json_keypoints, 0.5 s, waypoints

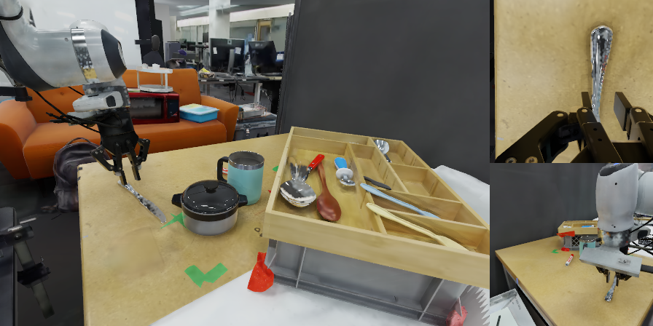R 414 225 39, 4 -25 -97, 99 10 2, 29. Camera 273 -358 354, 61 67 -43, 76 -64 7
{"arm": {"points": [408.4, 256.0, 155.1, 389.2, 222.9, 38.7, 438.4, 228.1, 39.6]}}

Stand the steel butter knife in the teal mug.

{"arm": {"points": [410.6, 252.0, 133.8, 389.1, 218.8, 17.7, 439.2, 224.8, 17.7]}}
